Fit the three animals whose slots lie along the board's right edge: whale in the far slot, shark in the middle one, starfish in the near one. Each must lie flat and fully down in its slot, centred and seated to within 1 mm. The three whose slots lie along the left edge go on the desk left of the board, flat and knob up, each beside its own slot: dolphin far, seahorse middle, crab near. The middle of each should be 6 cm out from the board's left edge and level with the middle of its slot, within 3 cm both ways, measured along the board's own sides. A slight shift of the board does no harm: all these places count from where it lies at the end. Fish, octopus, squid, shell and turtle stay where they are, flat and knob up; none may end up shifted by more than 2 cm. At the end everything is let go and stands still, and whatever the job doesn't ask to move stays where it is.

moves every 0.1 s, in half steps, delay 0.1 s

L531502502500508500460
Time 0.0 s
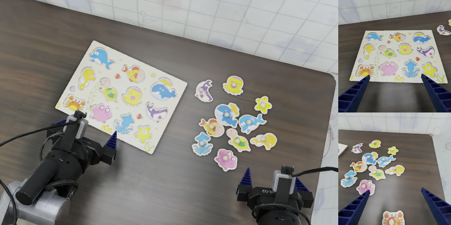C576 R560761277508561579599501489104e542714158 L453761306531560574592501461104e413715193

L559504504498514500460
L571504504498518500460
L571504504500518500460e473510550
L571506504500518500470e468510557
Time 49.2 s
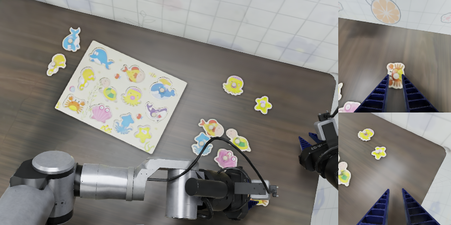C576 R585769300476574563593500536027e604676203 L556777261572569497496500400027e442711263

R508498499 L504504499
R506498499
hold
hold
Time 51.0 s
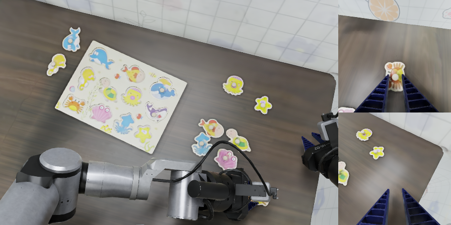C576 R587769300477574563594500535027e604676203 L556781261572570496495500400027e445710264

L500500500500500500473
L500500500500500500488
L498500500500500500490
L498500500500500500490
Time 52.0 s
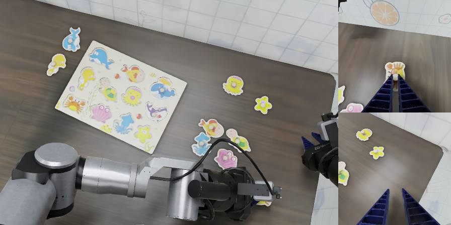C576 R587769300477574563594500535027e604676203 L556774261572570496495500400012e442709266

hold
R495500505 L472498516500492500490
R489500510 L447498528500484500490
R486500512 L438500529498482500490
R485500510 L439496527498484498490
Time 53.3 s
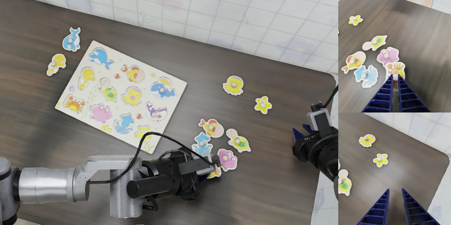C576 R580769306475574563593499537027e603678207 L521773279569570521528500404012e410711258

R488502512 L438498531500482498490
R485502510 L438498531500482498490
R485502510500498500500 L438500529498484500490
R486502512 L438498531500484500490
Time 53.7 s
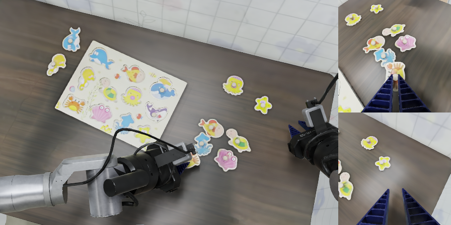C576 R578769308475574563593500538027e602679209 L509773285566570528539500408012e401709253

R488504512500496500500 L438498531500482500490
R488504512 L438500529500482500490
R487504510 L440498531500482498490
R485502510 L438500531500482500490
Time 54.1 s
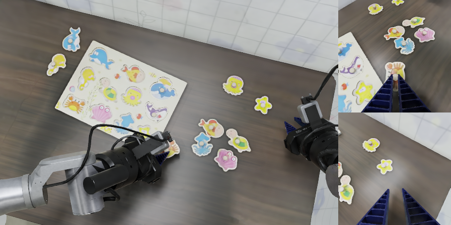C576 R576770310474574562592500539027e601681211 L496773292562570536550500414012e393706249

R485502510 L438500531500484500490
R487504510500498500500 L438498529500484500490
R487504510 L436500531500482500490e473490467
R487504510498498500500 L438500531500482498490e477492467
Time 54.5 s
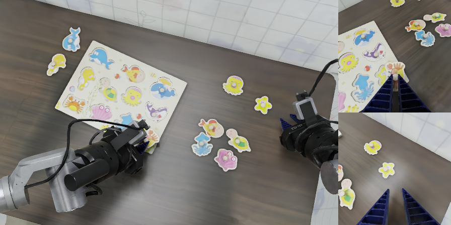C576 R574770312474574562592500540027e600682213 L483773299557570544561500421012e387702244

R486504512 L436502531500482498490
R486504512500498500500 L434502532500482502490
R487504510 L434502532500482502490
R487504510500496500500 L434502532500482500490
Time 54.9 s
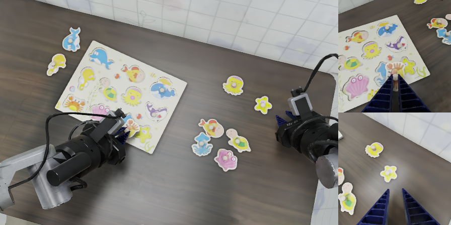C576 R571771315473574561591500541027e598683216 L470773305551569551571500429012e382700239

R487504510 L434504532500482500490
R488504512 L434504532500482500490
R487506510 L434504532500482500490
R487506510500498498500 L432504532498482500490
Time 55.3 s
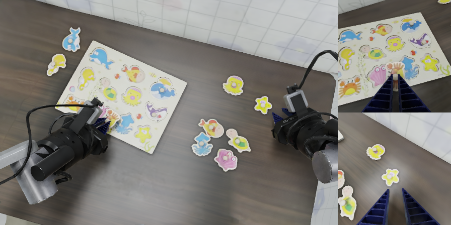C576 R569771317472574561591500542027e597684218 L457773312544569557579500439012e379697236

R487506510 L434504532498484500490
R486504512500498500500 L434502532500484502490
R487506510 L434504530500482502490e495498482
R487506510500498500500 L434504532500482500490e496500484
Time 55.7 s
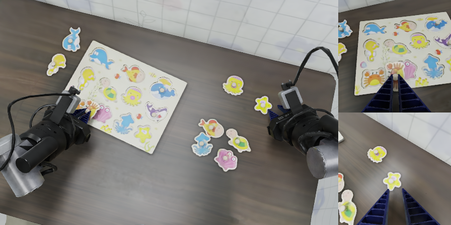C576 R567772319472574561590500543027e595686220 L443774319537570562586500449012e376694235

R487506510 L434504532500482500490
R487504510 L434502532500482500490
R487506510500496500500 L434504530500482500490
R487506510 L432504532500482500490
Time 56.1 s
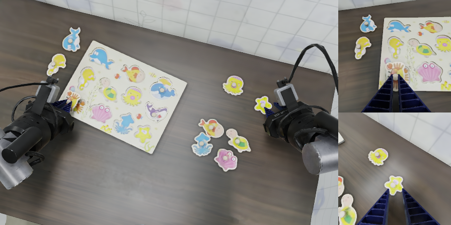C576 R564774321470574560589500545027e593687223 L429774326528569566592500462012e376693233

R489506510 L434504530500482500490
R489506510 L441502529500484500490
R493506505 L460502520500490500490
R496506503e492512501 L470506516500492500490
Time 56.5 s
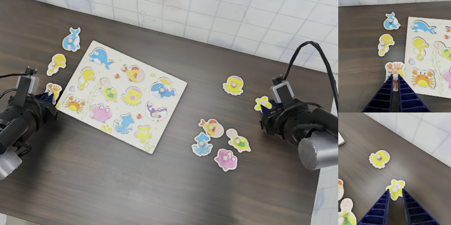C576 R563774323470574560589500545027e592688224 L418775331521570569596500471012e375693234

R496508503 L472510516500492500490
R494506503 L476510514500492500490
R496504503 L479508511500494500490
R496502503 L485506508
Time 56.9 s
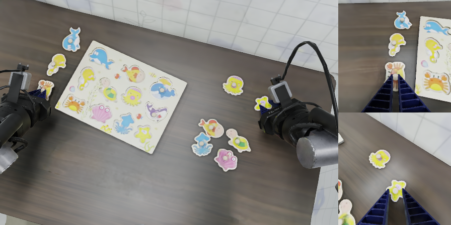C576 R562776323470574560589500545027e590690225 L412777334517570570597500476012e376693235

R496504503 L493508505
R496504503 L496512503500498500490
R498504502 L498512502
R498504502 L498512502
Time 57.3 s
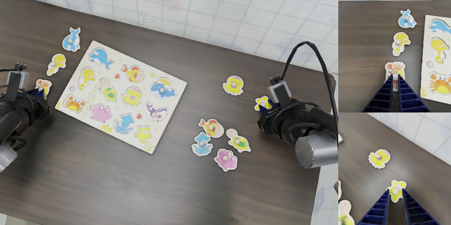C576 R562777323470574560589500545027e590690225 L411779335516570570597500478012e377694235

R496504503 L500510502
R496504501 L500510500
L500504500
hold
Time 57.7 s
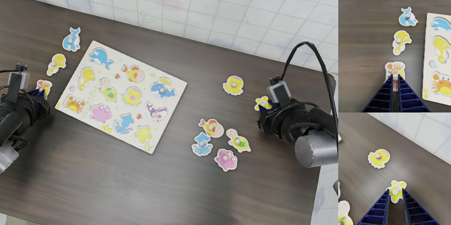C576 R562777324470574560589500545027e590691225 L411781335516570570597500478012e377695235

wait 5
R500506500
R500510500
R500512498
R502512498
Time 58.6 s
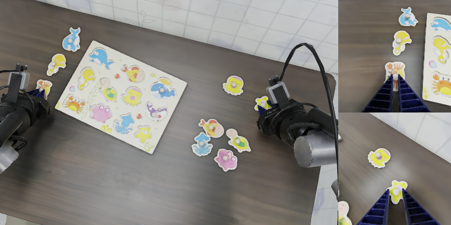C576 R561779324470574560589499545027e589691225 L411781335516570570597500478012e377695235

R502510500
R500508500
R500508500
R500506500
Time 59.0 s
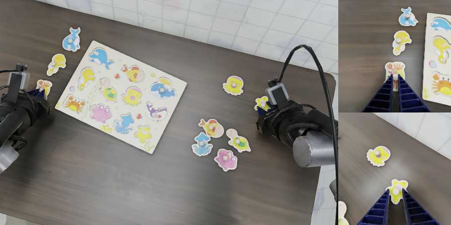C576 R561781323470574560589499545027e588692225 L411781335516570570597500478012e377695235

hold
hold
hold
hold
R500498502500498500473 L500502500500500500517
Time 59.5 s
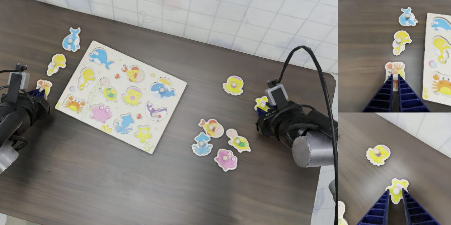C576 R561781323470574560589500545027e588693226 L411781335516570570597500478012e378695235

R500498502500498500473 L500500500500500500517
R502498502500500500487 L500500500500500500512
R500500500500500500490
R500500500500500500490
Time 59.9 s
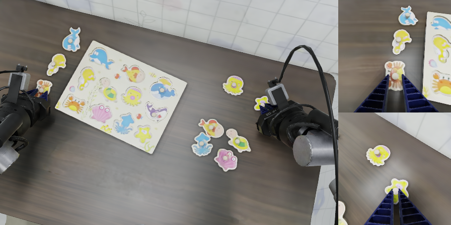C576 R562781323470574560589500545011e588693226 L411781335516570570597500478027e377695235

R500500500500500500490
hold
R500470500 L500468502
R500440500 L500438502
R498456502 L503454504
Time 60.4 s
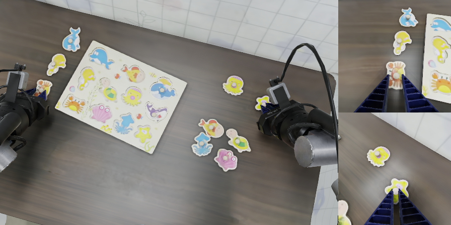C576 R562775324470574560590500544011e589691225 L410775335515570570598501478027e376693235

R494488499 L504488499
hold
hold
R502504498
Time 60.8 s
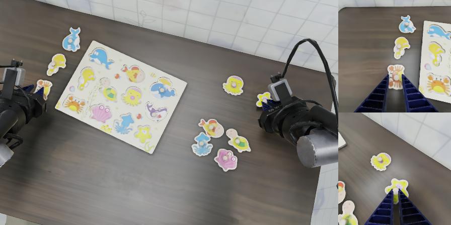C576 R562774324470574560589500545011e591689224 L411774335516570570597500478027e374691235

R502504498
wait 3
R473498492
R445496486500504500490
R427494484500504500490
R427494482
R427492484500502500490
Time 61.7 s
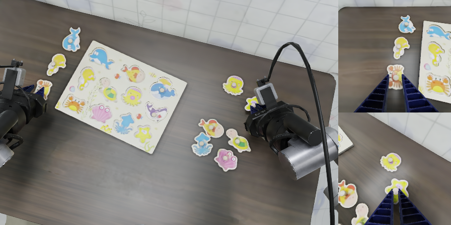C576 R552774321473575560591499542011e591690224 L411774335516570570597500478027e374691235

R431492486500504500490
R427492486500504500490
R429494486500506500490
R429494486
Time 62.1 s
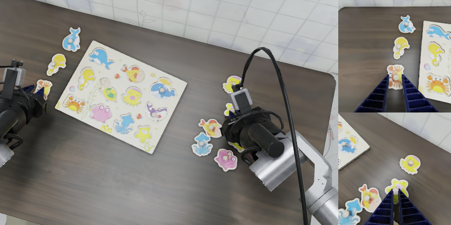C576 R536773317477576561592498538011e585697223 L411774335516570570597500478027e374691235

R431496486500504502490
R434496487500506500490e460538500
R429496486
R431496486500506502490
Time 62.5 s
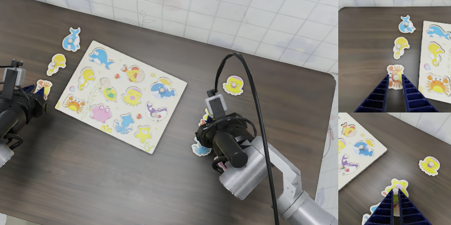C576 R522773314479576561594498535011e577704224 L411774335516570570597500478027e374691235

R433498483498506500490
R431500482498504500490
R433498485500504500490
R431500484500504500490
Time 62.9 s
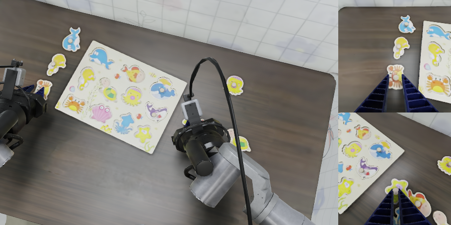C576 R509773310482577562595498531011e568709225 L411774335516570570597500478027e374691235

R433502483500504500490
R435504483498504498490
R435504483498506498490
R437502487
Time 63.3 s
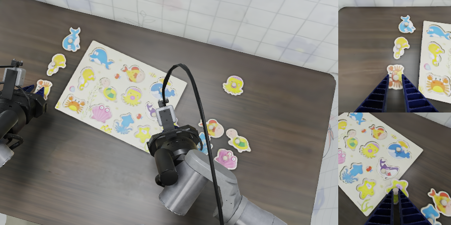C576 R495773307485577562596497527011e557713227 L411774335516570570597500478027e374691235

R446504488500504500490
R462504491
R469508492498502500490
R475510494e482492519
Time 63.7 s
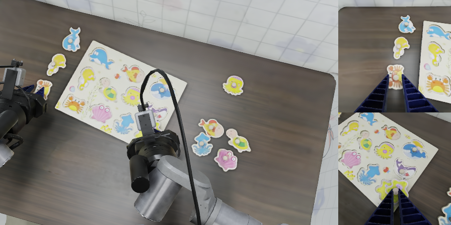C576 R485774305486578561597497525011e548714228 L411774335516570570597500478027e374691235

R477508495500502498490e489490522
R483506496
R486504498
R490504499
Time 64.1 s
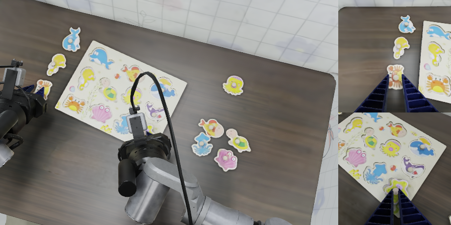C576 R481776303487578561597497524011e546713231 L411774335516570570597500478027e374691235

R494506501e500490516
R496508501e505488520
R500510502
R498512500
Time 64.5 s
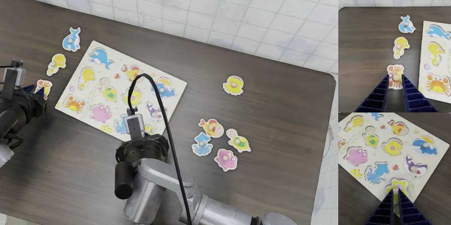C576 R481777303487578561597497524011e545712232 L411774335516570570597500478027e374691235

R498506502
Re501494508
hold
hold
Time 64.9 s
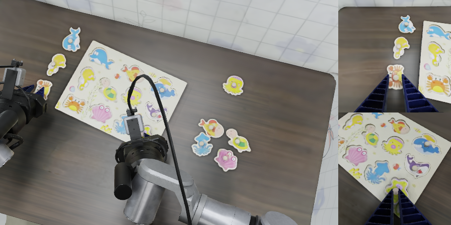C576 R480779303487578561597497524011e545712233 L411774335516570570597500478027e374691235

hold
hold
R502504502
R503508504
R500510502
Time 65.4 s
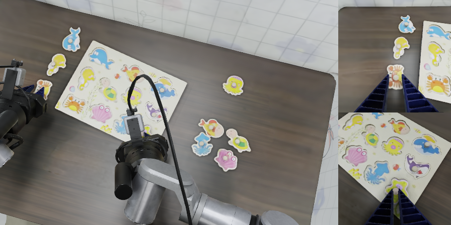C576 R481779304487578562597497524011e545711233 L411774335516570570597500478027e374691235

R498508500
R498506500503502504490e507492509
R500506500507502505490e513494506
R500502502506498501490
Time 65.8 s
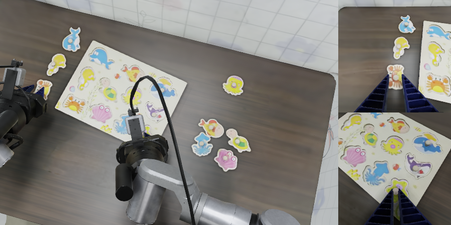C576 R480780304486576564597498523011e546711234 L411774335516570570597500478027e374691235

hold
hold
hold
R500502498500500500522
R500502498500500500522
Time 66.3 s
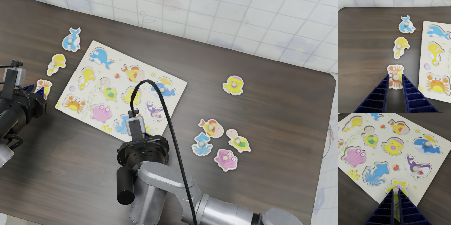C576 R480781304486575564597498524016e547711234 L411774335516570570597500478027e374691235

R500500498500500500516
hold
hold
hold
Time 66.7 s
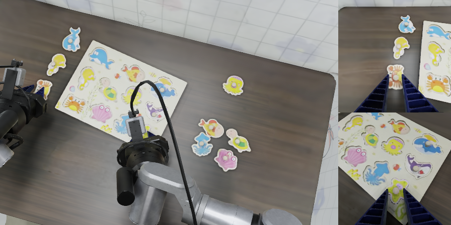C576 R480781304486575564597498524031e547711234 L411774335516570570597500478027e374691235

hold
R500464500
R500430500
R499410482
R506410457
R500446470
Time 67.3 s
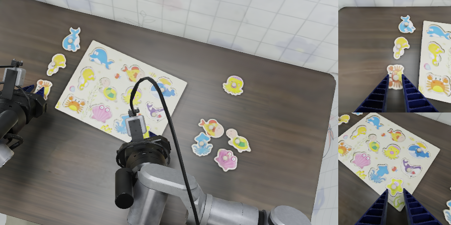C576 R482768300487576564597497523031e550709236 L411774335516570570597500478027e374691235

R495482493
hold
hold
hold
